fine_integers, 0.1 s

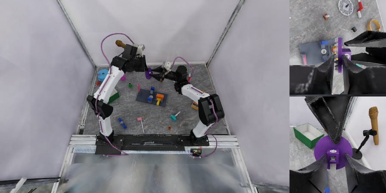R 393 -10 309, 27 96 12, 92 -29 27, 34. L 405 29 329, 55 -54 -63, -38 -84 38, 14. Camera -173 0 971, 50 5 -87, 1 -100 -5
39300,-1049,30930,-12022,-12118,-16791,3401,40480,2897,32892,24296,-3140,9238,1403

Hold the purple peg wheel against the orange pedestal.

39476,-1877,27891,-12464,-11986,-16296,3369,40501,2888,32912,24287,-3148,9254,0
